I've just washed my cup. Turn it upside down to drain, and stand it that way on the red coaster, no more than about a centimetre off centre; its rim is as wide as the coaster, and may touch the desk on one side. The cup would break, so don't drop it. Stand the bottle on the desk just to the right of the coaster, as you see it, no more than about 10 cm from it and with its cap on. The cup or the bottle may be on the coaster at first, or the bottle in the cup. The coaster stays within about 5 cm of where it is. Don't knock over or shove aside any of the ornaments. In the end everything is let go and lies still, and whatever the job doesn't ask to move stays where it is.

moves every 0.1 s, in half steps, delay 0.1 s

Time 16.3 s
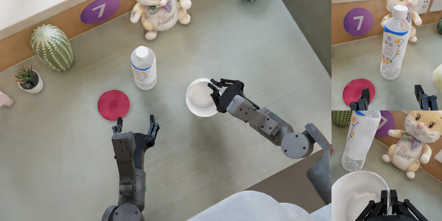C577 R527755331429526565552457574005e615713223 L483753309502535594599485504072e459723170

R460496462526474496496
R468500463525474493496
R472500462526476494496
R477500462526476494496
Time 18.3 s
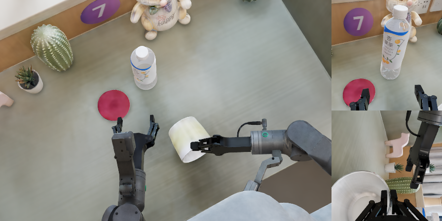C577 R515761291402519497481403512005e628709243 L483753309502535594599485504072e459723170

R499508471519482497496
R498508478514486497496
R497502486509492499496
R497502492506494500496
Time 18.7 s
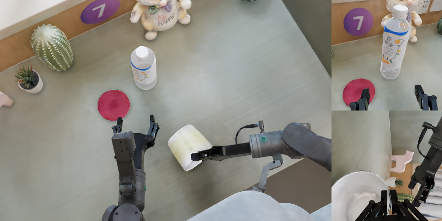C577 R516764285404523487477403497005e630708247 L483753309502535594599485504072e459723170

R499504493506494500496
R499506493504496500496
R499508493504496500496
R499508493504496500496
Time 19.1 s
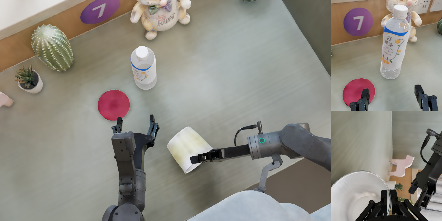C577 R516765283404524484476403492005e630708248 L483753309502535594599485504072e459723170

R500508496506496500496
R499502497
hold
hold
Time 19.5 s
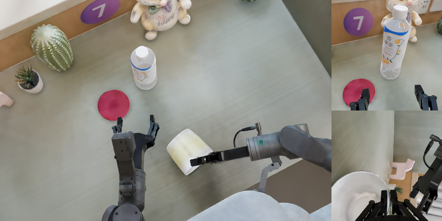C577 R516767282405525483477403489005e630708249 L483753309502535594599485504072e459723170

hold
R499500502500500500519
R499500502500500500519
R500500500500500500516
hold
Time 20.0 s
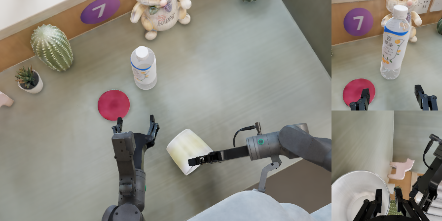C577 R515766282405525483477403489022e630708249 L483753309502535594599485504072e459723170

hold
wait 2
R509498495 L502506494493500491500
R516498492 L507512488485502483500
R524494490 L510514482481502479500
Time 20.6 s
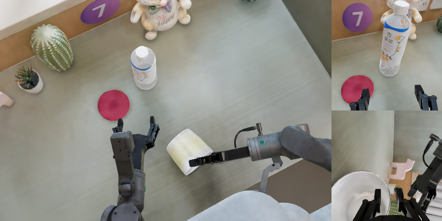C577 R517766281405525483477403489023e631707249 L484755308504539592598481504072e459723170

R528494490 L513516479476502475500
R526494489 L516516476475502472500
R524494490 L514512478477502473500
R520494493 L514512478475502472500
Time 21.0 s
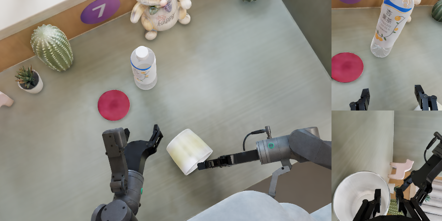C577 R522765279405525483477403489023e634703248 L487759303514553583593464507072e461724170

R518496494 L515512480475500472500
R507488505493504495500 L517508481477500473500
R500478515489508491500 L517508481477500473500
R490466528482512486500 L516508483476500475500
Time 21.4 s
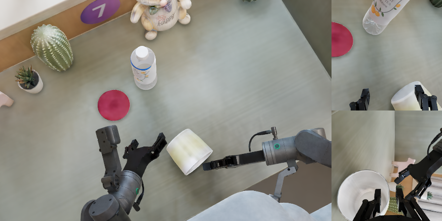C577 R524764280405527484474404493023e636701247 L491763297528564571584448514072e466726172

R485462537478516480500 L515508485478500476500
R476454542478516480500 L514504488482500480500e500508520
R474452541475516481500 L511504489485500483500e484504517
R473454545477516482500 L508506490486502488500
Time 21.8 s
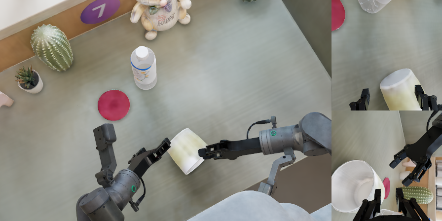C577 R521757287408539490460409515023e636700246 L496764293540569561574437522072e471728176

R474456546478516480500 L510504491488502488500
R474456546478516480500 L510500496490500487500e478500512
R473458543478516480500 L511500494489500489500e459498509
R475464539478516480500 L506506490488502493500
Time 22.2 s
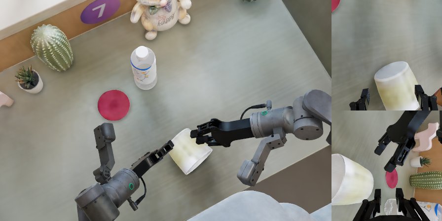C577 R517750296414551493450422538023e635701253 L498765291547570554568432528072e469728178

R478470536478516480500 L512502492491502490500
R485478531478516480500 L509502495491502490500e462494508
R488484528477516482500 L509500495491500490500e449492509
R492492525477516482500 L505504493492502494500
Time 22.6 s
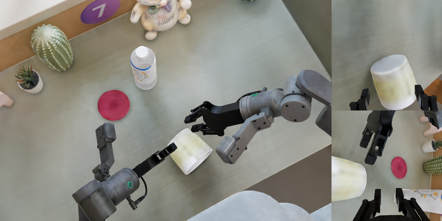C577 R514746303423563493445439558023e631704263 L501766289554569548562429532072e463728180

R495498522475518481500 L510502491492502492500
R499504517476518479500 L509502493492502492500e470494509
R500508515476516479500e486494550 L509502493492502492500e463492511
R504514512475516481500e491484553 L507502494492502494500
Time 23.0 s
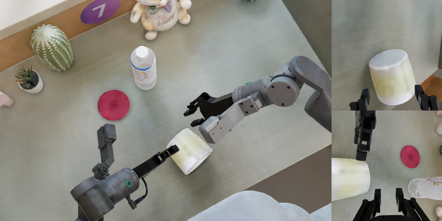C577 R514747306432573489446461575023e626707270 L503766287558569544558427536072e458727181

R512520514476518479500 L509500495492502494500
R512524507476518479500 L509500495492500492500
R509524504476516479500e488486540 L509500495494500493500e478494506
R513528501474518478500e492480544 L509500495494502493500e475492507
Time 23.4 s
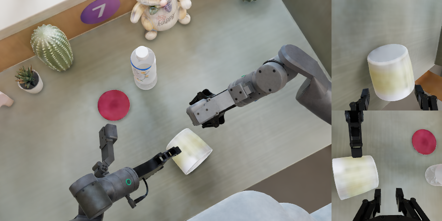C577 R516752307442580483453484587023e623706278 L504766286562568540555427540072e455726183

R518534508477518477500 L509500495493502495500
R519536501474516478500 L509502495493500495500
R518536499474518480500e488490530 L509500495494502493500
R519538497474518480500e491484531 L509500495494502493500
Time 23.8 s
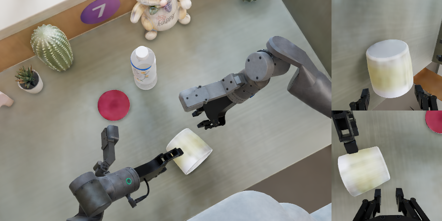C577 R520759307452584474464508593023e621704284 L506766284565567536552426543072e452725184

R526544500475518477500 L509500495494500493500
R524546495474518478500 L510498496494500493500e486496507
R521544491475516481500 L509498495493502495500e485496509
R513528495484510487500e495484522 L503500497
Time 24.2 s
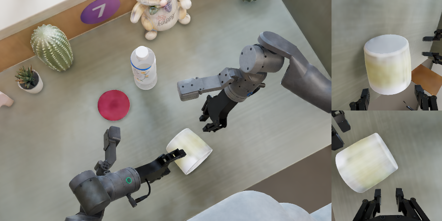C577 R526768306462585464480530593023e619703289 L508766283569565533548426547072e451725184

R510522496487508490500e498478525 L503500499497500497500
R519526501490508487500 L505500498
R516528498489510489500 L505500498497500497500
R509520495488508493500 L505500498
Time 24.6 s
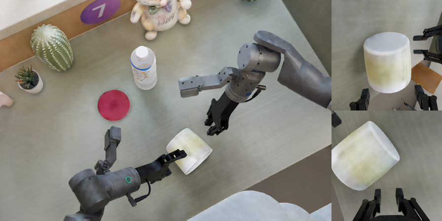C577 R529774305466584458489541591023e617701292 L509766283570564531546426548072e450725185

R504512495492504494500e499484519
R503508499495504496500e499478523
R508510506498502495500 L504498500498502499500e489496506
R508512501495502496500 L504498500e489496506
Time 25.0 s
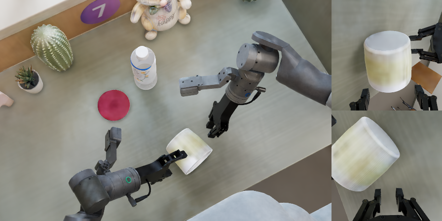C577 R530777304468583454494546588023e617699294 L509766282571564530546426549072e450725185

R505510498495504496500 L500500500498500499500
R503510497495504496500e496488514
R502510496495504496500e498484516 L503500499
R505506504
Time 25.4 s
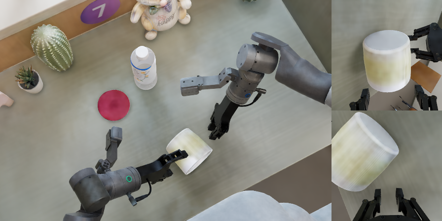C577 R531779303469582452498550586023e616699295 L509766282571564530546426549072e449725186

hold
hold
hold
hold
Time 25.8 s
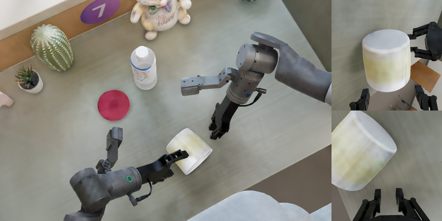C577 R531779303469582452499550586023e616698297 L510766282571563530545426549072e449725186

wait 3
R493502501503492499477 L500508506
R486504503507484499477 L501514513500502500500
R474498494507484499487 L509518519
R470496488504488500500 L517522522
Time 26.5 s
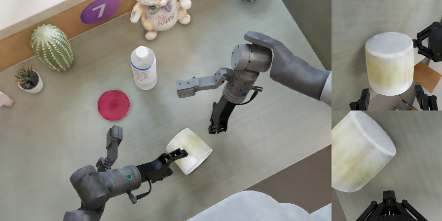C577 R530780304474584453494547588000e613698299 L510768284571564529546426550072e449725188

R474494485502494501500e484490517 L517518516
R480496485e491488516 L514512512
R490496492 L513504510
R491492490 L513498510
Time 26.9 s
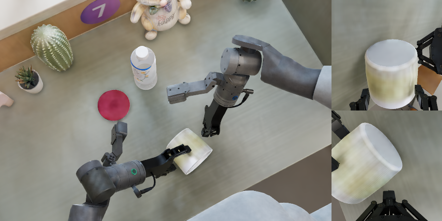C577 R526780301475585453492546588000e610697301 L512772286571564529546426550072e452727191

R487490490 L511492509
R487488490 L509492510
R487486490 L511488509
R486484488e497486512 L515484511
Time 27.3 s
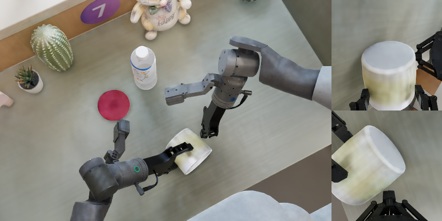C577 R525778300476585454492546589000e610696302 L513772287571565528547427550073e453727192

R481480488506498507500e507486505 L510476508509504499500
R481476488511498509500 L506468507516506502500
R472468480517502516500 L495462502527506507500
R463464474523502518500 L488460497532506511500
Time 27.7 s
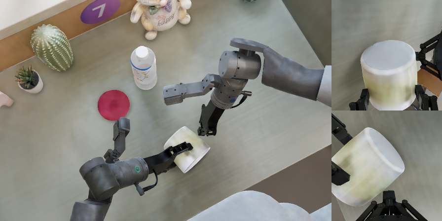C577 R523775302472588462493537593000e613695301 L512770288568566531552427544073e452726191

R461468469525502519500 L483464493532508511500e474482459
R458472470524502521500 L483468493533508509500e467478460
R458478465524502521500 L482474490532510511500
R456480464525502519500 L482478490532510511500
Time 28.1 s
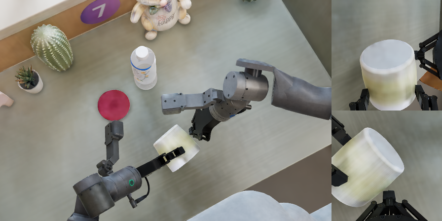C577 R516770302461591484494515599000e618697295 L505767287562566542562426525073e447723183

R456484466525502519500 L482480492532508511500
R454486466524502521500e508522466 L482482492532508511500
R453488463524502521500e505522467 L482484490532510511500e462460462
R453490463524502521500 L483486489532510511500
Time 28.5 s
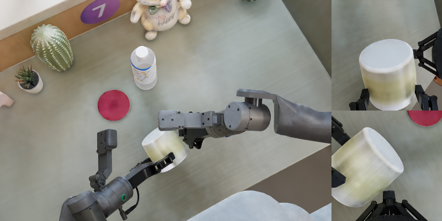C577 R509768301450587506498491600000e621702287 L498766286556563554572431505073e441717174

R451490462524502521500 L483490489530510510500
R452492460522502520500 L485492489530510510500
R451492462521502522500 L484492491530510510500
R450494464521502522500 L484494491530510510500
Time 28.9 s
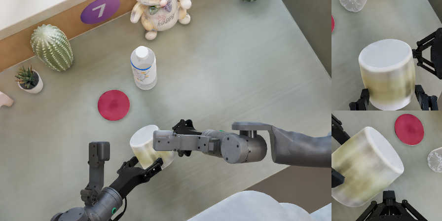C577 R502767300441576527504469595000e620708280 L490766285552557564580442487073e434709168

R448496468522502520500 L484496496530510510500
R450498470522502520500 L486496498530512510500
R449498477522502520500 L485496505530512510500
R447498482524502521500 L486496507530512510500
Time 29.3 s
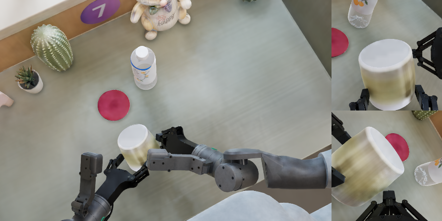C577 R494766300435561545513450586000e616713274 L481767286549548573586457471073e431704166

R447498491524502521500 L487496516530510510500
R448500500524502521500 L488496523530512510500
R449500518522502520500 L490496544531512509500
R449500533523502518500 L493496558531512509500
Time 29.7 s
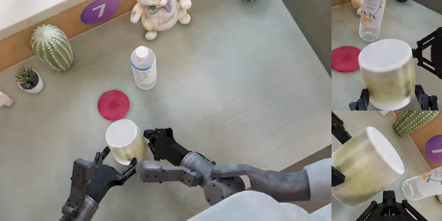C577 R486767303431541559523435573000e610719270 L473769290547538579588475460073e431705167

R463496521514500512500 L508490542520510504500
R468498524511498511500 L514492545514508502500
R466496540512498514500 L513496557518510503500
R466492540512500514500 L514494556516510502500
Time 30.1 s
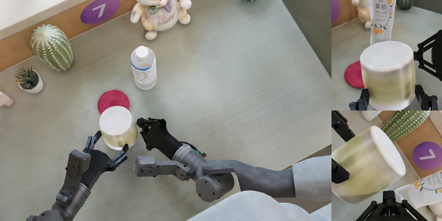C577 R482768312430529565529429564000e605721270 L468770301547531583588487454073e433711174

R468494536511500511500e468512498 L517498548514510502500
R469498533509498510500 L519504543512510503500
R471498527507498509500 L521506537510508502500
R474494522507498509500 L523502529509508499500
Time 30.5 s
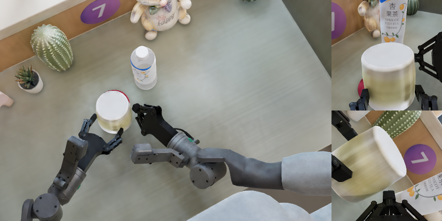C577 R479770322429520568534425557000e599723271 L464771311548525584588495452073e435716183

R475492513506498507500 L526502522507508499500
R477494508504498506500 L526502515504508500500
R479494504501498507500 L528502512504508500500
R478494502501496507500 L528502510504508500500
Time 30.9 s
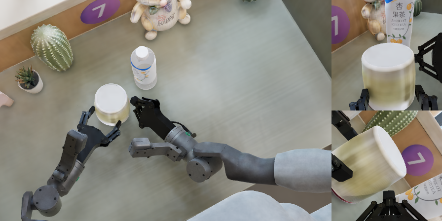C577 R478771326430516569536424554000e596724272 L463773316548523585587498451073e437718188

R478492502502496505500 L528502510503508497500
R478492500502498505500 L529502508503508497500
R478492500502498505500 L529502508503508499500
R479492498500496504500 L530500506503508499500
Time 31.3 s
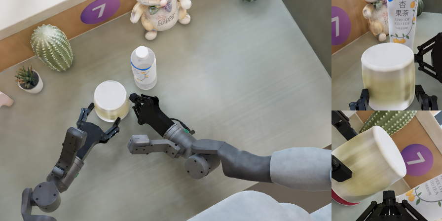C577 R477773329430514570537423552000e594724272 L462774318548522585587500451073e438719191

R481488494500496506500 L532496502503508497500
R480488490500496506500 L531496498502508496500
R481488488 L532496496501506498500
R481486488 L531496498501506498500
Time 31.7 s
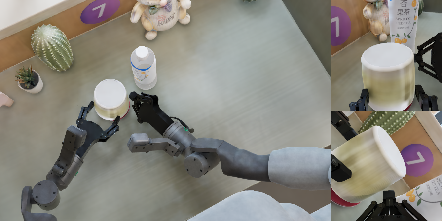C577 R477773330430514570537423552000e593724273 L462774319548522585587500450073e438720192

R482486486 L532496496501506498500
R482486486 L532496496502508496500
R482486486 L532496496502508496500
R482486486 L532496496501508498500
